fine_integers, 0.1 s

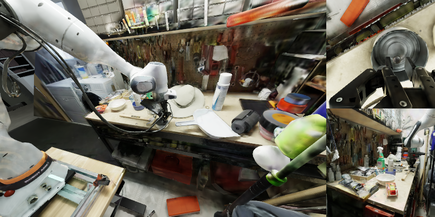R 420 -455 33, 2 0 -100, 50 87 1, 27. Camera -24 -616 449, 78 27 -57, 28 -96 -8
41970,-45476,3334,8024,30206,32,2714

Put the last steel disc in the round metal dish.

40929,-41795,6528,8004,30392,88,2639
